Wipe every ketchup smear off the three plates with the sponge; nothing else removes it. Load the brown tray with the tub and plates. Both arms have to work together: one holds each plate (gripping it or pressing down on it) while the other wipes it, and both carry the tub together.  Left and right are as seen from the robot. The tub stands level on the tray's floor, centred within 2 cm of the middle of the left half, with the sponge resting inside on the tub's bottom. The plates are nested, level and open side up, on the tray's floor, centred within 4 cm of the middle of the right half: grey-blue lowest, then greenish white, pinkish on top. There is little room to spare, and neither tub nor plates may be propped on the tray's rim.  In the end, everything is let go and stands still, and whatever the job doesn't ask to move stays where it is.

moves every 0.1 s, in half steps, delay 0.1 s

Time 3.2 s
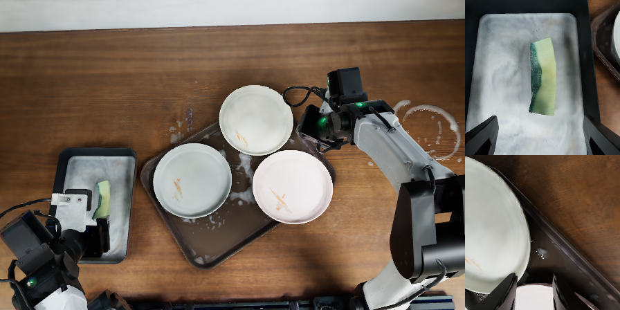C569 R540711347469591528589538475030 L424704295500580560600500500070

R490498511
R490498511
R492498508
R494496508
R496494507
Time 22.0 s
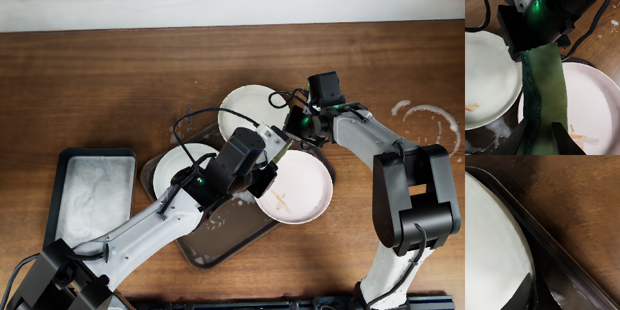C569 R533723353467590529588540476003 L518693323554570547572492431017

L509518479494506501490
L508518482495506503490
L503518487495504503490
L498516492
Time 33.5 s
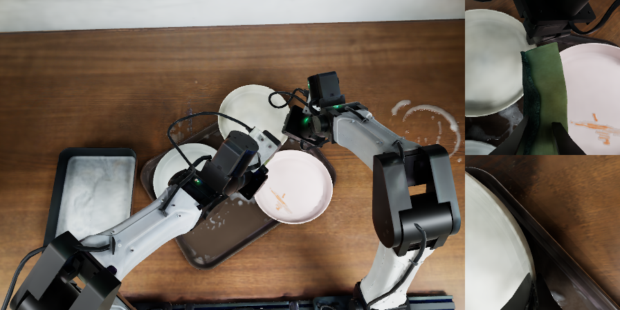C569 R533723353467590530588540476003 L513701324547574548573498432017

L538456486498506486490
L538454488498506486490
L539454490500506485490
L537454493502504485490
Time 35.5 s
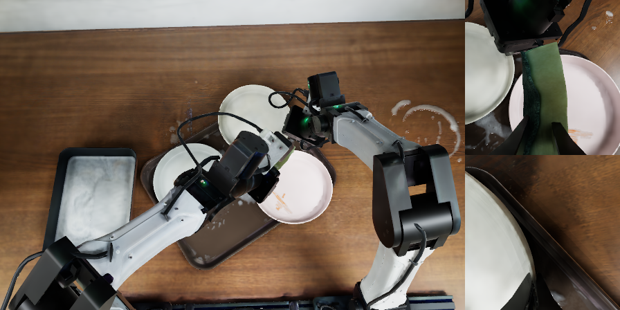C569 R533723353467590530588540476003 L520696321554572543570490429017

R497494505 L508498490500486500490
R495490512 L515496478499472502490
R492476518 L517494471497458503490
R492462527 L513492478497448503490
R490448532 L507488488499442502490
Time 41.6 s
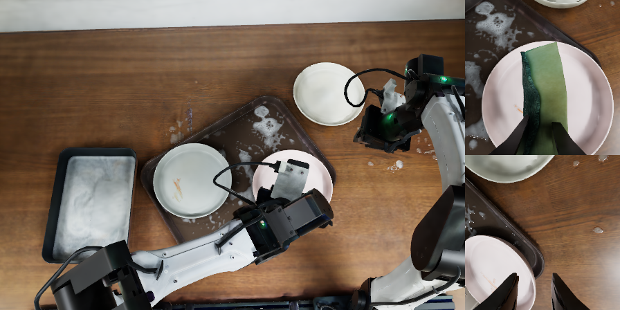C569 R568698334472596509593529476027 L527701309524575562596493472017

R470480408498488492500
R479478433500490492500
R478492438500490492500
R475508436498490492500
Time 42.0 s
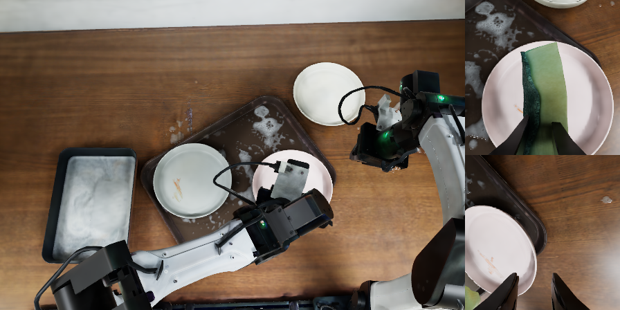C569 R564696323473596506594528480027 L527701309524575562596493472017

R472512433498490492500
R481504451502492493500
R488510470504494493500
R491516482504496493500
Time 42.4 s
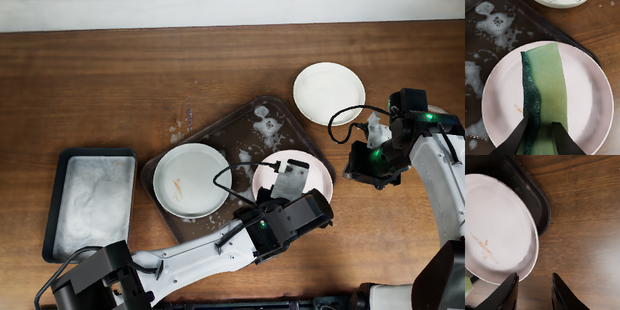C569 R560699315473596503595527484027 L527701309524575562596493472017

R492520484502498493500
R492516485502500493500
R495512487502500493500
R495508487500502494500
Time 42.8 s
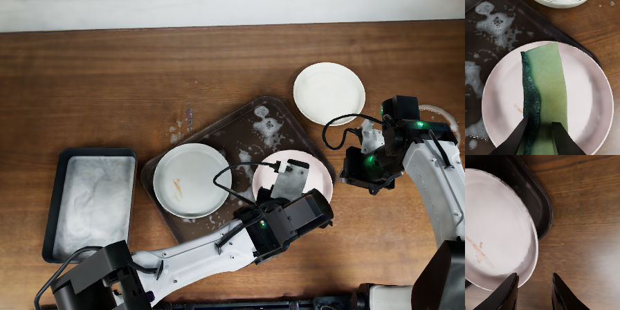C569 R559703314474596503595527486028 L527701309524575562596493472017

R495508489
R495510489
R497510488
R498506486
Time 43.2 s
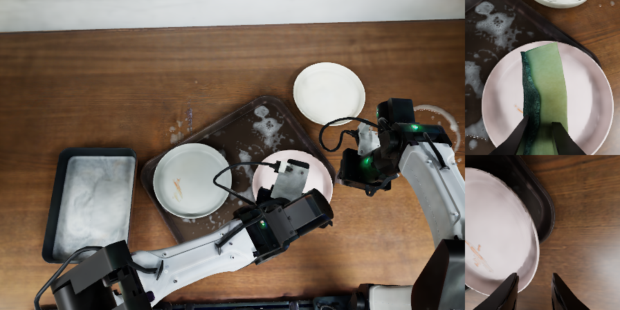C569 R558705314474596504595526486028 L527701309524575562596493472017

R499502488
R499500488
R499500490
R499500490
R499498490
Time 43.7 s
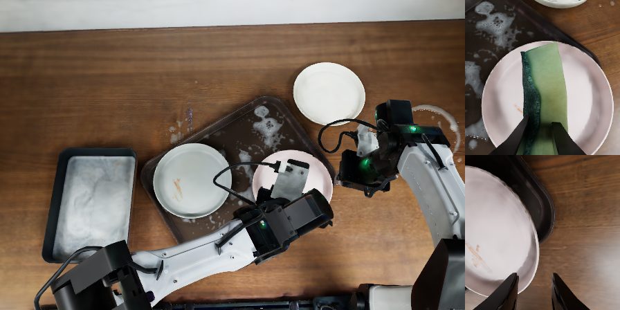C569 R558706314474597503595526486028 L527701309524575562596492472017

R502496491
R503494495
R501494498
hold
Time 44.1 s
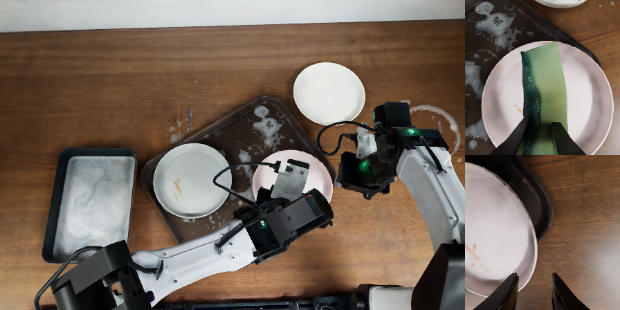C569 R558706313476597503596524485028 L527701309524575562596492472017

hold
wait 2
R494522500 L501502504500514498490
R488544501 L500504506501528498490
R484556502 L496508507502540500490
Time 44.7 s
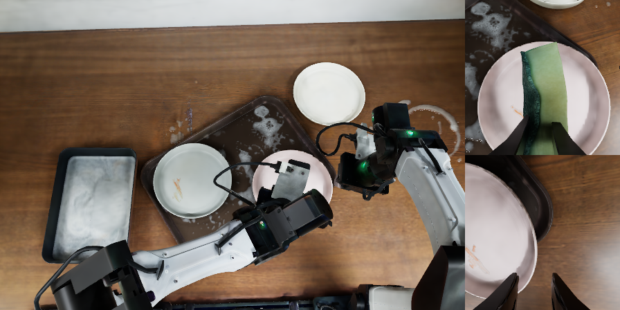C569 R557707313477597505596524486028 L528702308528574561594491468017

R485558500 L491498513504544499490
R491546496494500501500 L495482512503536497490
R495542495492502502500 L498482509505536495490
R494538500 L502488508505536495490
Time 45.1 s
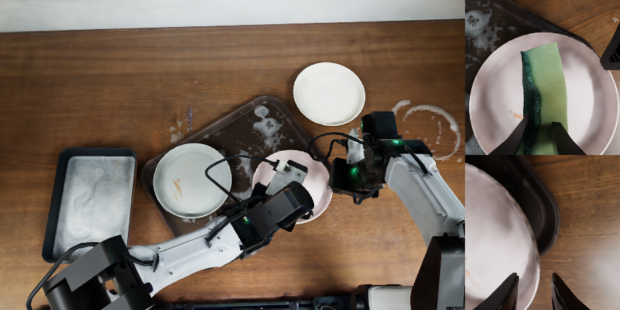C569 R555714313476597506596524486028 L527706310538575554587491452017

R494534500 L498488507503528497490
R495528495494500501500 L499492502503518497490
R498520499 L500492502505510495490
R498520499 L497496505503504495490
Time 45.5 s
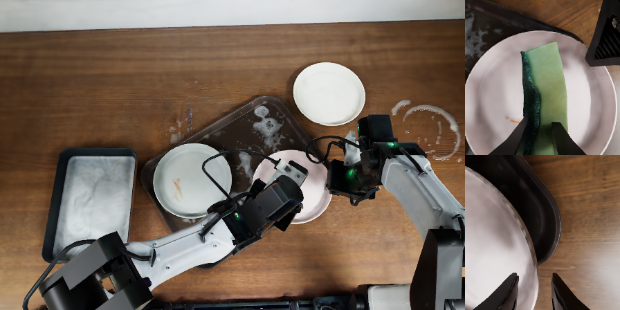C569 R555717314476597506596524486028 L528708310545574550581490442017

R496518499 L497500505
R496520499494500501500 L498502507
R498520499494500500500 L496508507
R498520499494500500500 L495510505
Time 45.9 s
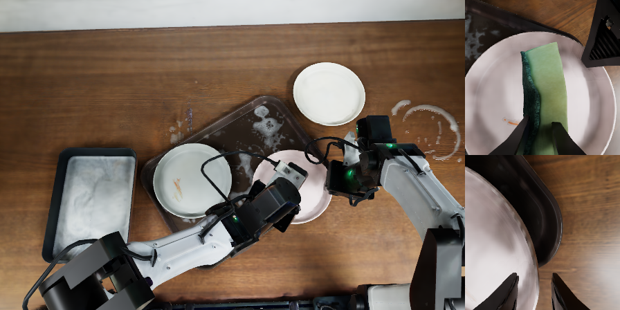C569 R554718314476597507596524486028 L528709310547573550580489441017

R500518498 L495508505
R500516498 L495504505
R500516498 L496500507
R500516498 L496500507
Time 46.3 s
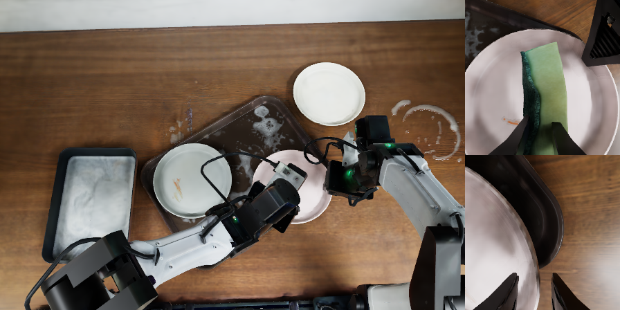C569 R554718314476597506596524486028 L528710310547573550580489441017

R500512498 L495500505
R500506500 L495500505
L497500503
hold
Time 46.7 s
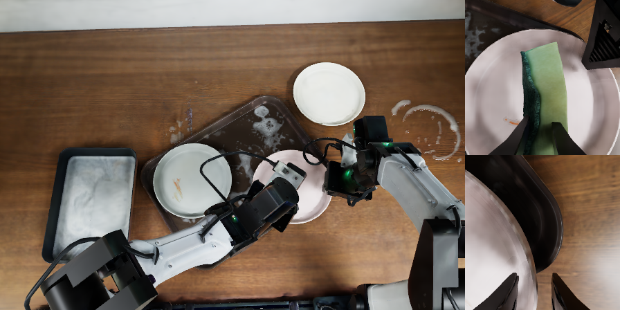C569 R554720313476597504596524486028 L527710310547573550580489441017

hold
hold
R500498500500500502483
R500498500500500502483
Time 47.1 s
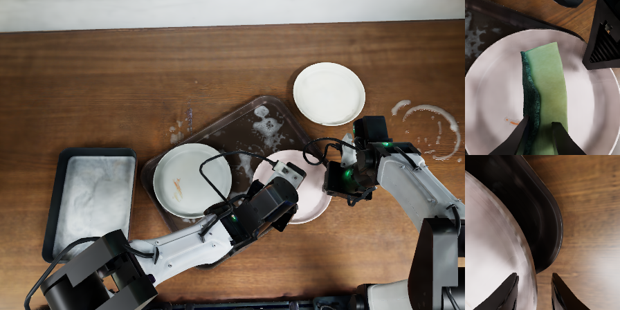C569 R554720313476597504596524486023 L527710310547573550580489441017

R500498500500500500492
hold
hold
hold
R500500500500500502488
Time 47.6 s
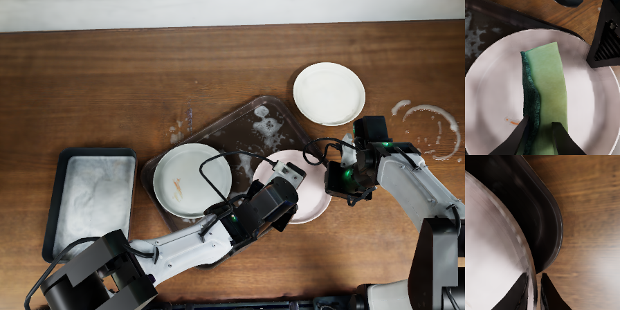C569 R554720313476597504596524486011 L527710310547573550580489441017

R500500500500500502488
hold
hold
hold
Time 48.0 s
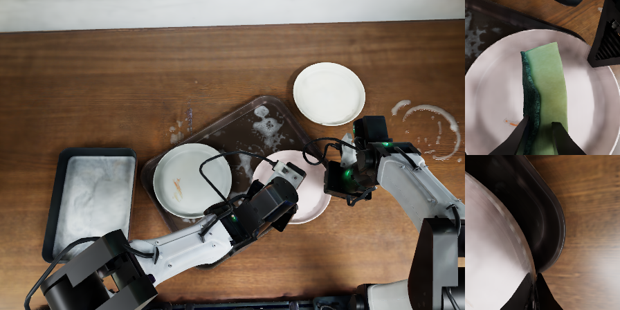C569 R554720313476597504596525486004 L527710310547573550580489441017

L502516500
L502534500
L499548496
L496556493497500505490
L502538501
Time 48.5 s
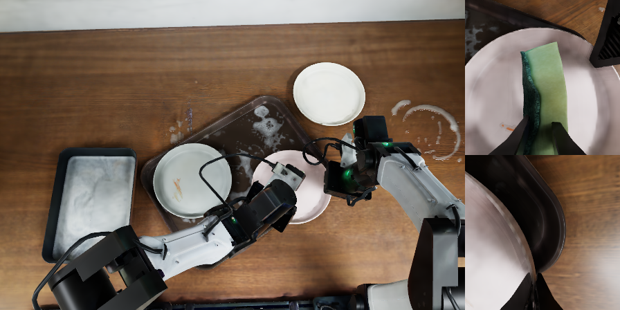C569 R553720313475597504596525486004 L528714311548571551580489441017

L509522512
L511520520497502505490
L515518527497502505490
L521516511498502507490
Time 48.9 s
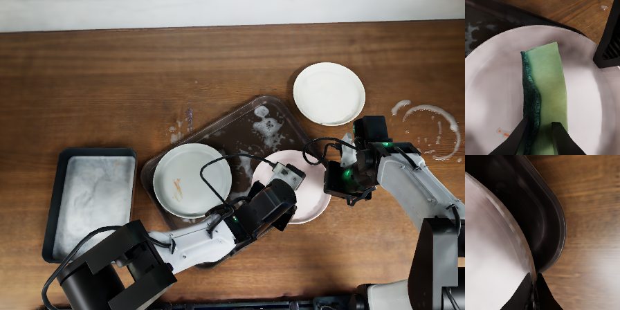C569 R553720314475597504596525486004 L529715312549571551579488440017

L524514490498500507490
L527512477500500506490
L531510469
L521512484
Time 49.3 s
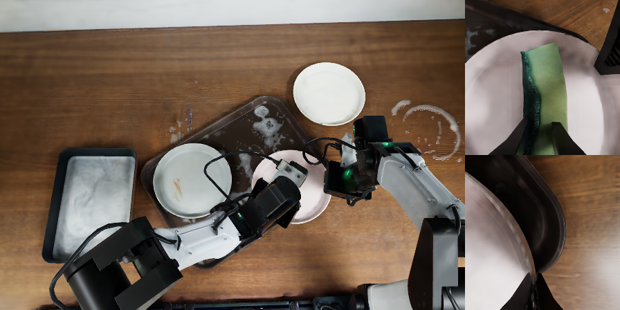C569 R553720314475597504596525486004 L530715313547571552580490441017

L508516500494502501490
L497518513492502502490
L493520522492504502490
L486520533495502503490
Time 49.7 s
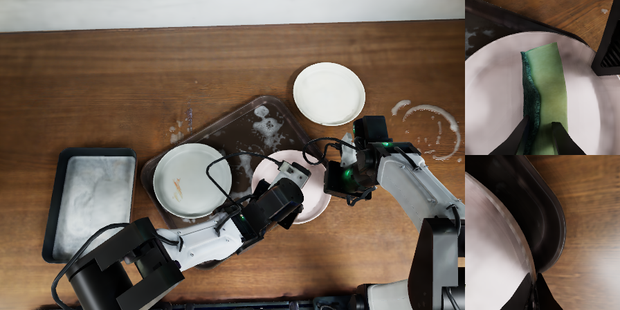C569 R553720314475597504596525486004 L531715313548571552580489441017

L480522542
L473522548500500508490
L468524552502498510490
L485524520501500510490
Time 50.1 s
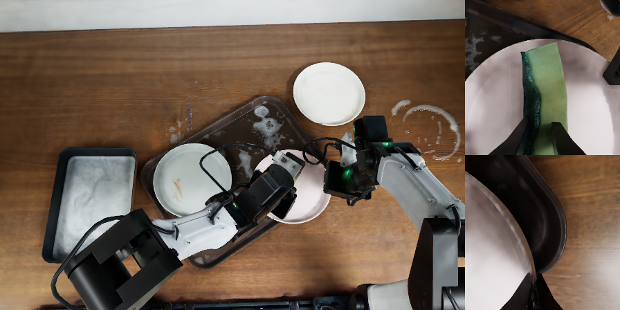C569 R553720314475597505596525486004 L529715318551570550579485441017

L504520493501502510490
L518514473500502508490
L522510465500500508490
L529512476500500506490
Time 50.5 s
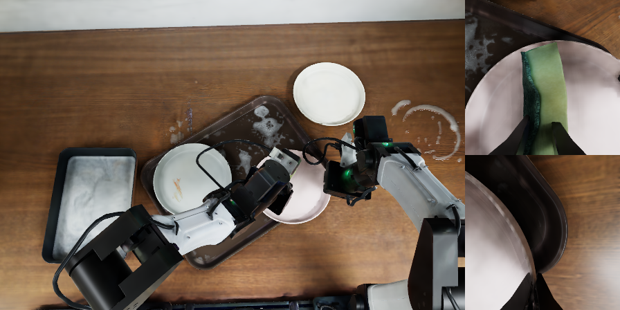C569 R553720314475597505596526486004 L527716320548571552580488441017

L535512491495502505490
L540514502492504502490
L541514514494504500490
L534514520496504499490
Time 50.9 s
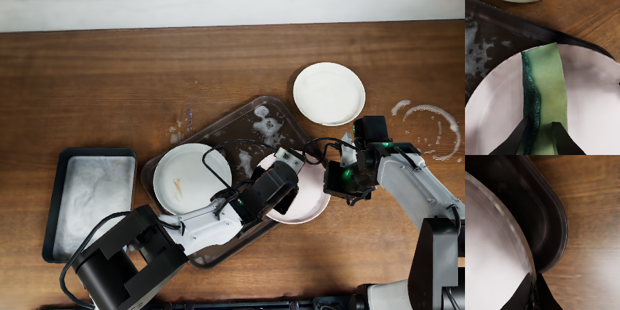C569 R553720314475597505596526486004 L530716321546571553581491442017

L527516524494506500490
L519502518494504501490
L512488514495504503490
L507462513
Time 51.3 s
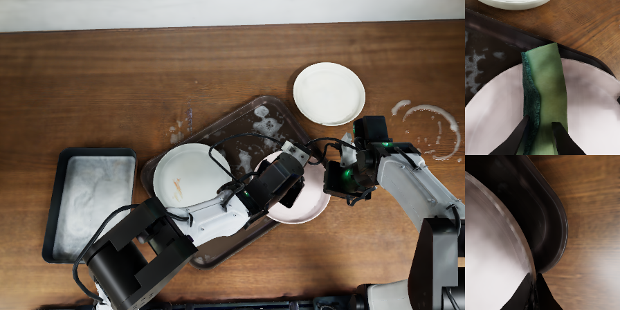C569 R553720314475597504596526486004 L533716324547572551580489441017

L508436515
R505498503 L487416516
R505498503 L470398514508502492490
R503498503 L470398514509502487490
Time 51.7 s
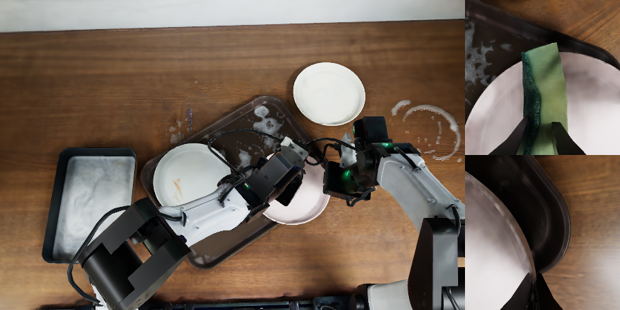C569 R553720313474596504595527486004 L529714324543577548581491442017

R503498505 L456420505508502490490
R505498503 L442456492
R505498503 L439474489
R503498503 L463476493
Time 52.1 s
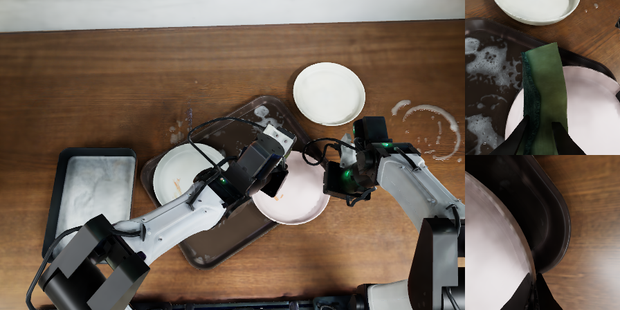C569 R553720313474596504595527486004 L521703326545573551581489443017

R503498503 L473474492503506497490
R503498503 L475476490501506498490
R505498505 L471478491
R505498503 L476476494
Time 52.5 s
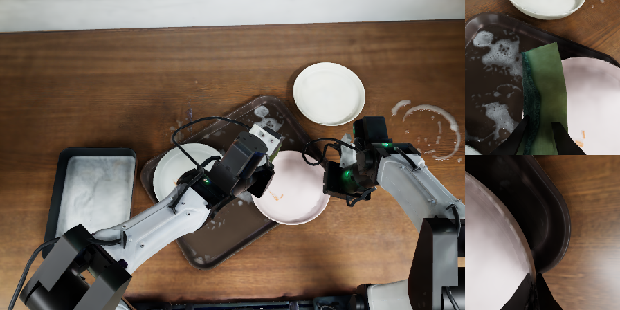C569 R553720313474596504595527486004 L515702325546574550581489442017

R503498503 L482478494
R503498503 L484482494
R503498503 L484482494
R503498503 L483482492
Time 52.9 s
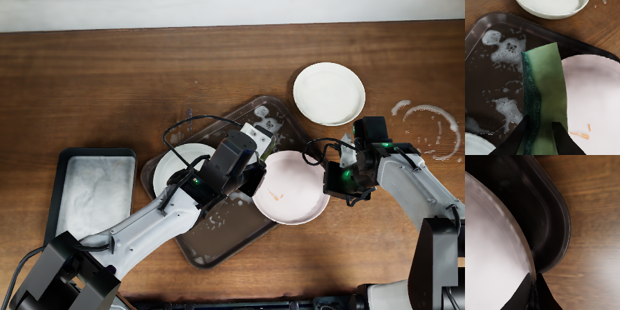C569 R553720313474596504595527486003 L511701326546573550581489442017

R503498503 L483482492
R503498503 L490482492
R503500503 L497484495
R503500503 L500486494
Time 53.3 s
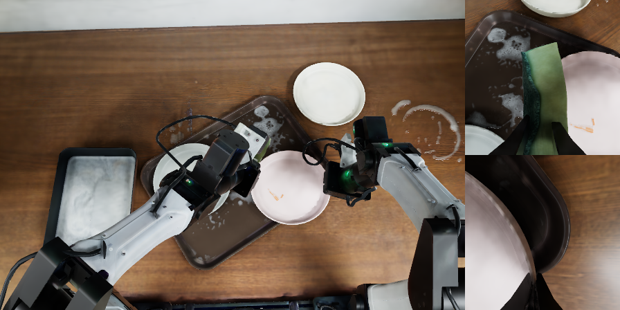C569 R553720313474596504595526486003 L509700325546573550581489442017

L500486494
L500486494
L501486496
L501488498
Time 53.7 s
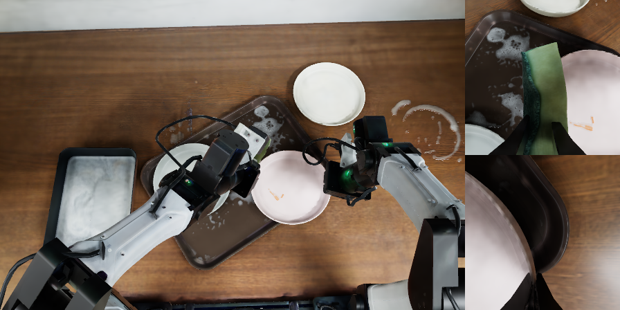C569 R553720313474597504596526486003 L509700325547573550580489441017

L501492498
L500496498
hold
hold
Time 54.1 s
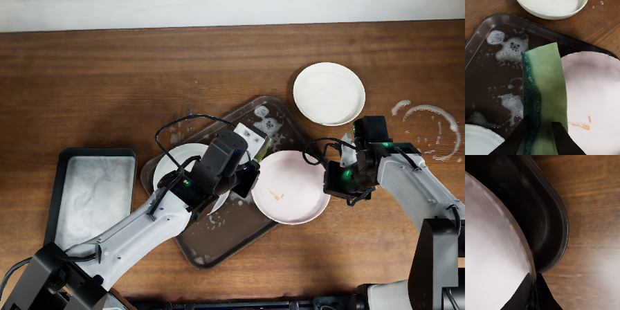C569 R553720314474597504596526486003 L509698325547573550580489441017

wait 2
L526512489
L550522479
L554526478
L552542476
L543544483497494503490
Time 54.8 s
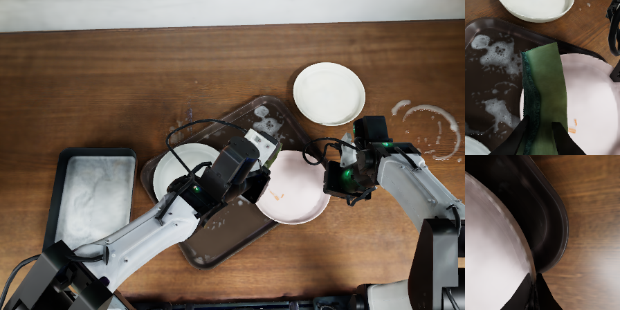C569 R553720314475597504596526486003 L515699321550571549578488438017

L542542485498494500490
L536540487496494501490
L520536491497492503490
L513538493497494505490
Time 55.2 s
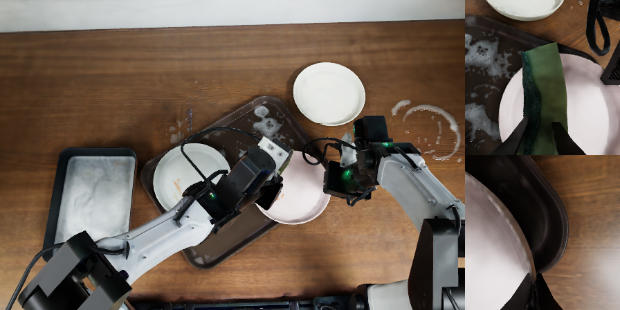C569 R553720314475597504596526486003 L521702319551571549578487438017

L509536496499494504490
L507542494497496505490
L504546493495496505490
L506544492497496505490
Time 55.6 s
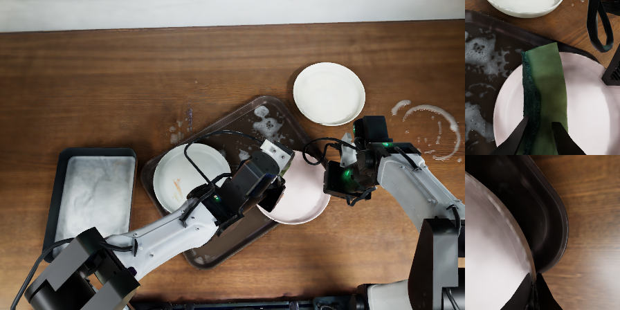C569 R553720314475597504596526486003 L522704319550571550579487439017

L506542492497496505490
L506542492497498505490
L504536493497498505490
L505530495497498505490
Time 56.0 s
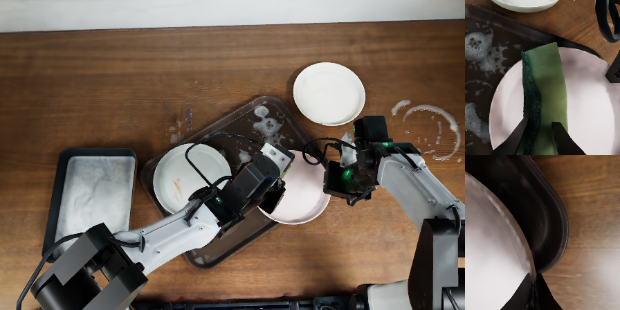C569 R553720314475597504596526486003 L522707319550571550579488440017

L505526495
L505524495
L505524495
L505524495
L503520495
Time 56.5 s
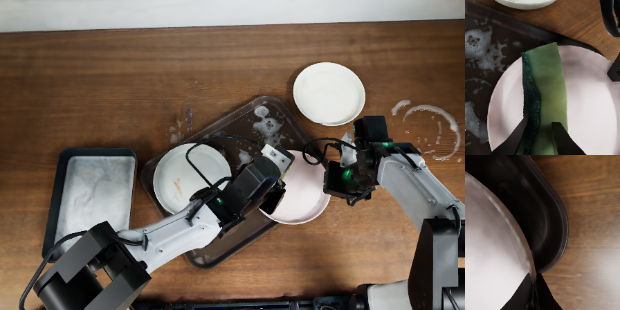C569 R553720314475597504596526486003 L523709318549571550579488440017

L501510498
hold
hold
hold
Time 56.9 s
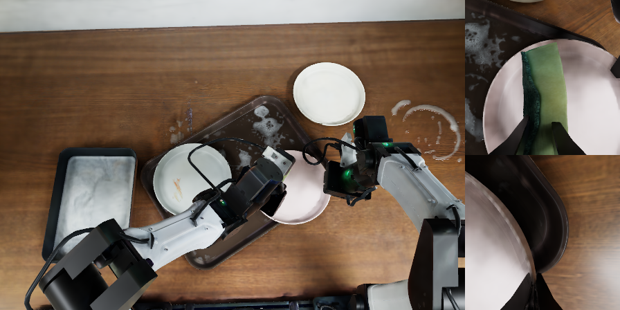C569 R553720314475597504596526486003 L523711318548572550580488440017

L503520497
L505536495
L502548491
L498548490
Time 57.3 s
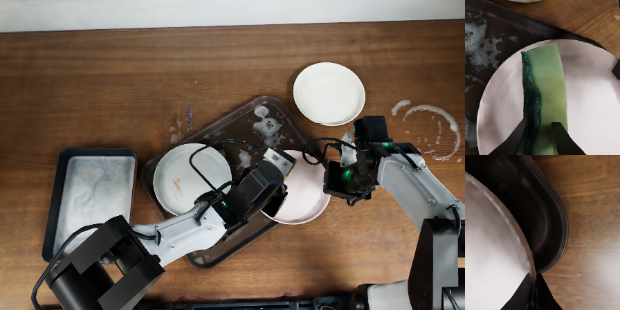C569 R553720314475597504596526486003 L524714318549571551579488440017

L508526492
L516514490
L523512486
L531510486
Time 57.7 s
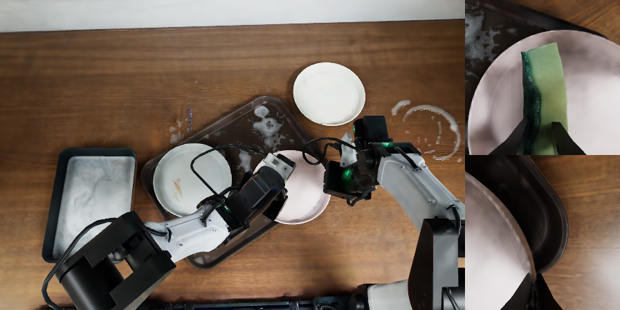C569 R553720314475597505596526486003 L524716318547571553581490442017

L526512495494504500490
L516514504491504498490
L507516511491506498490
L501516518491506498490
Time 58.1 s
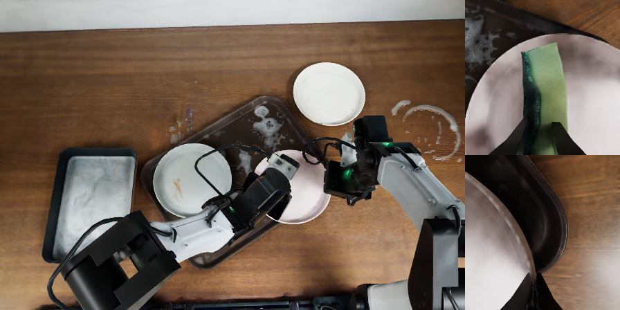C569 R553720314475597505596525486003 L526716318546570554581491442017

L519516516492506500490
R497502497 L535514516492506502490
R497502495 L536512528494504501490
R497502495 L529512540494504501490
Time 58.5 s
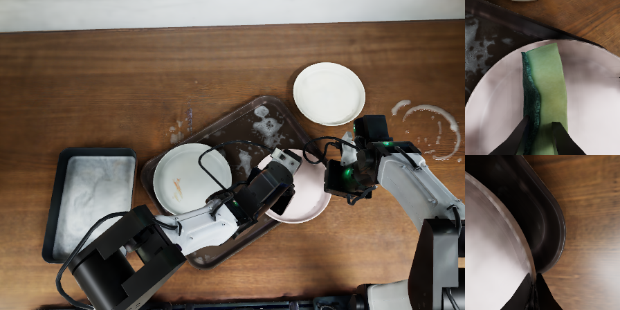C569 R554719314476597505596525486003 L529716321548571553581489442017

R497502495 L522512546494504501490
R497502495 L521512550494504501490
R497502495 L511500543497504503490
R495502495 L507488535
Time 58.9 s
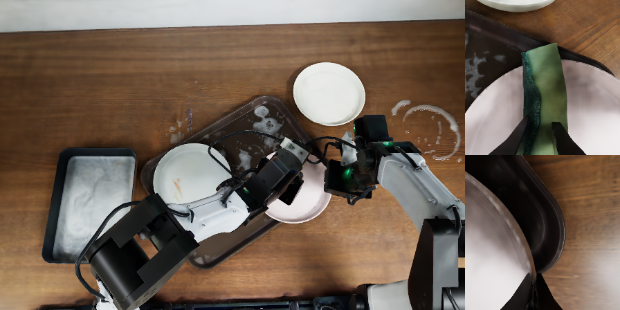C569 R554719314476597505596525486003 L533717326548572550580487441017

R495502495 L501460535
R495502495 L499432537
R497502497 L466414529
R497502495 L435396521509500494490
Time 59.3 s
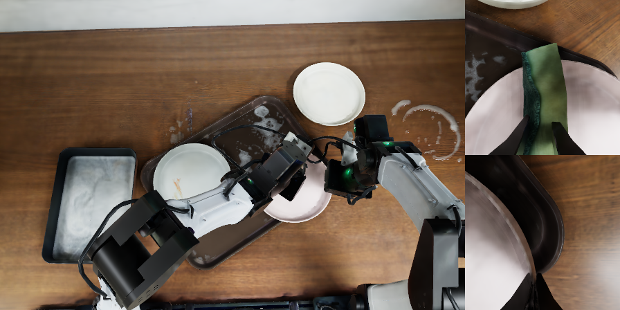C569 R554719314476597505596525486003 L533716326546576546579488440017

R497502497 L414396510510498491490
R495502497 L413418498510500491490
R497502497 L428450483505504497490
R497502497 L453472485501506498490
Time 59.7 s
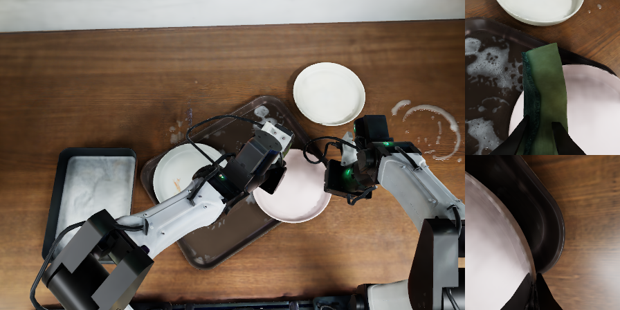C569 R554720314475597505596525486003 L521704327546573550581488443017

L460474490501506498490
L463470491503506495490
L460468490503504495490
L467468492505504495490
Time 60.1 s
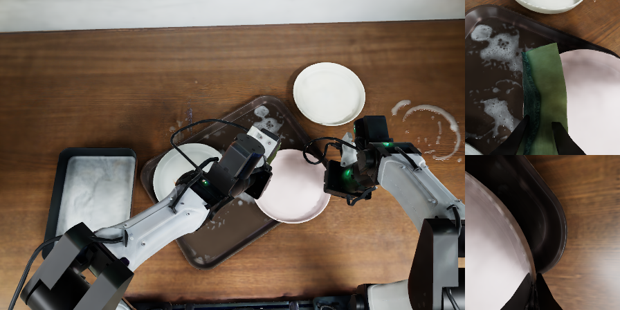C569 R553720314475597505596526485003 L514704325546574549581488442017

L471472493505504497490
L476476494503504497490
L476474496503504497490
L477474498503504495490
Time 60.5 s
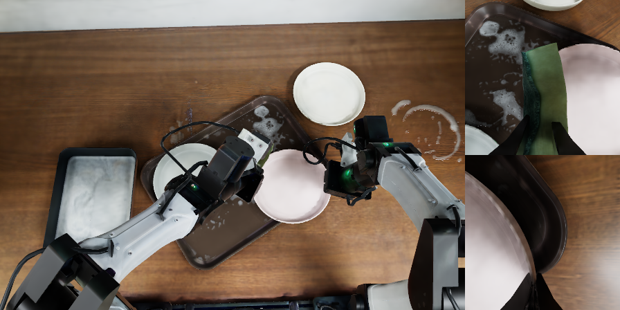C569 R553720314475597505596526485003 L510703323546574549581488442017

L477474498503504495490
L481476497503504497490
L487476497503504497490
L491478498503504497490
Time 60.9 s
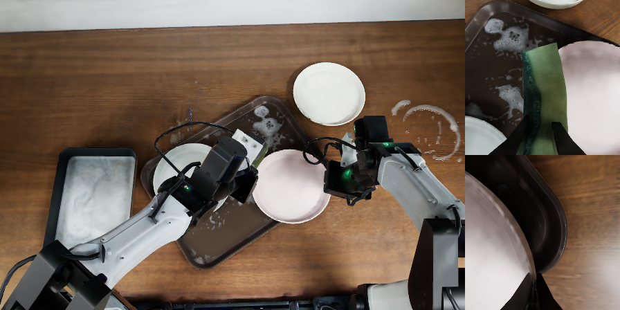C569 R553720314475597505596526485003 L508702323546574549581488442017

L492478500503502495490
L492480500
L492478502
L492476502503502495490
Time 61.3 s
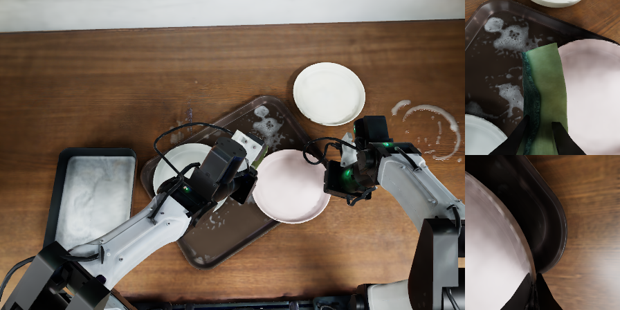C569 R553720314475597505596526486003 L507702322546574549581488442017

L496480501
L498490500
hold
hold
